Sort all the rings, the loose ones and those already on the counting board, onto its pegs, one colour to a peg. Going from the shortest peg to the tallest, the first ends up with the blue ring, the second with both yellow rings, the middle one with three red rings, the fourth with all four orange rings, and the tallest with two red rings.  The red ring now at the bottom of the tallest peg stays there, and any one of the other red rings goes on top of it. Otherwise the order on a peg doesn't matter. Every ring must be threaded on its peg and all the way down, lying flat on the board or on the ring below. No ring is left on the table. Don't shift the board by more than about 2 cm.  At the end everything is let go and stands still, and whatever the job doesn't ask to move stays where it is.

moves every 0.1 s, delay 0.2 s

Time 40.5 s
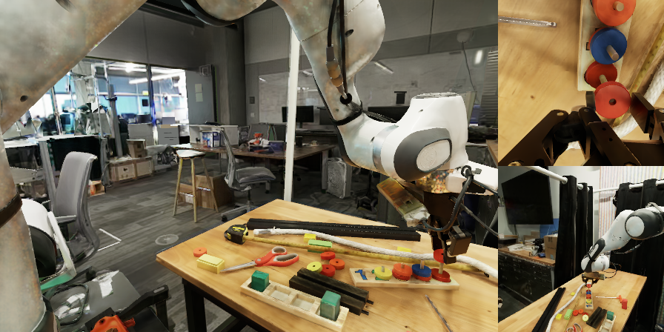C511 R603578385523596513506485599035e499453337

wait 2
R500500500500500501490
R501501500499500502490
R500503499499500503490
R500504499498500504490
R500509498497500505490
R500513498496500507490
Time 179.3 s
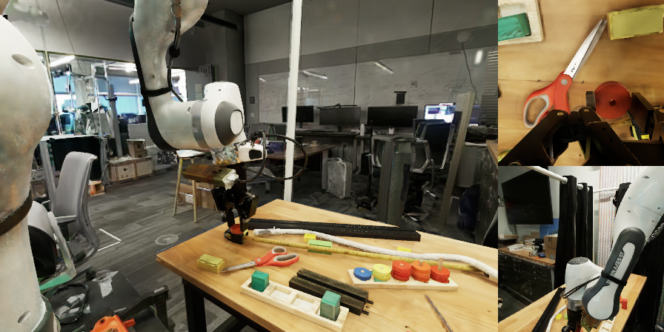C511 R495571410507600506425501566035e459423334

R535502493502505500490
R537503493503506501490
R543503493503507500490
R537504495502505501490
R539505495502505500490
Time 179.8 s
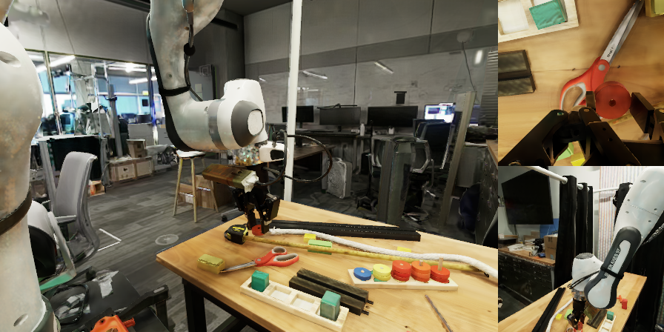C511 R509570405509599508432500573035e462423332

R541506497503505500490
R546507497503506500490
R538508499502505501490
R541508499502505501490
R543508499502506500490
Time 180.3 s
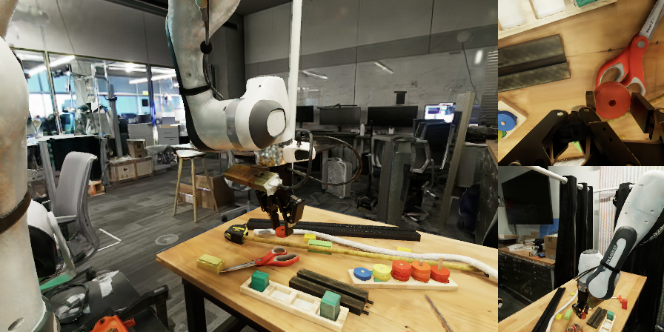C511 R521569401511599509438499578035e466424331

R549508497502507500490
R540508499502505500490
R542509498502505500490
R543509498503505500490
R549509496503506500490
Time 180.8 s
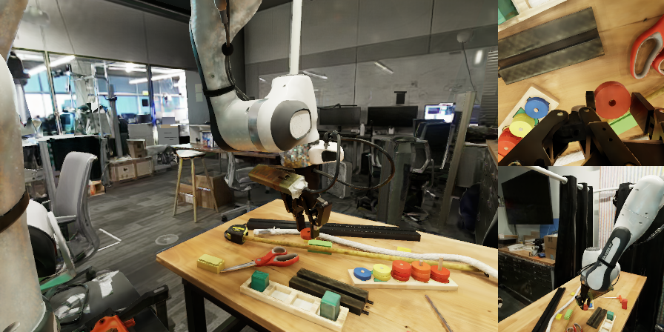C511 R535569397513599510446499584035e471426331

R541509498502505500490
R543509498502505500490
R544510498502506500490
R549510497503506500490
R541510498502505501490
